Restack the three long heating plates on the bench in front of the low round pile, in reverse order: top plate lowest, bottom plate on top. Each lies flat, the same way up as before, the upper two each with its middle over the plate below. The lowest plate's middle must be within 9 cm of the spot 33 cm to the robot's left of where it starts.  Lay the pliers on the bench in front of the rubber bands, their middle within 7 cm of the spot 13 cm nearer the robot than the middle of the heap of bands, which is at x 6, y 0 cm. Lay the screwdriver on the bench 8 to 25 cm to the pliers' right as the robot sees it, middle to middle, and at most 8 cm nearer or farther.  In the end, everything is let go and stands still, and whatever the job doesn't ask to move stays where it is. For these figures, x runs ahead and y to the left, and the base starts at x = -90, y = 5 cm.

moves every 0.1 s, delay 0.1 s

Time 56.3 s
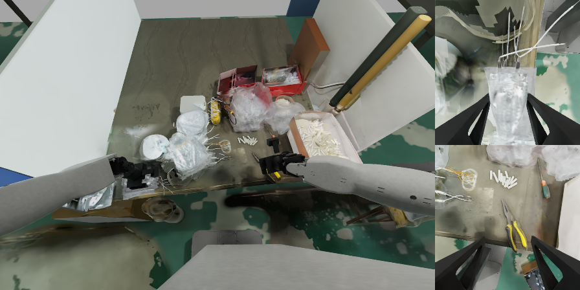C563 R556689321489590541596500527085e649595251 L411708303515599502512500401062e364582230 E500563

L501508498
L503508499
L503507498
L503507498
L502507498
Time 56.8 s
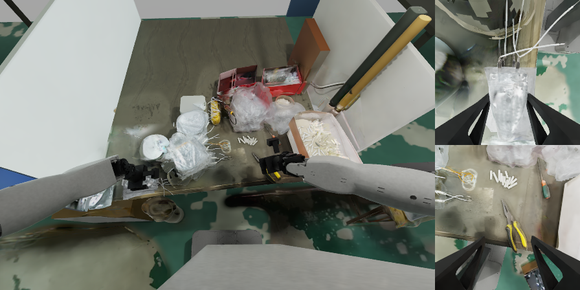C563 R556689321489590541596500527085e649595251 L411711302516599501512499401062e365584231 E500563

L502508498
L503505497500500500515
L503503497500500500515
L502502496500500500512
L502501496
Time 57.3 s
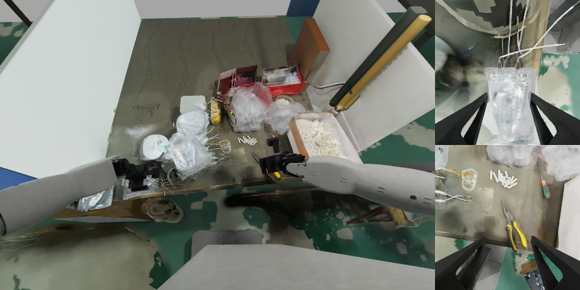C563 R556689321489590541596500527085e649595251 L411712303516599502512500401075e366585232 E500563

L502501496
L501501496
L501501497
hold
hold
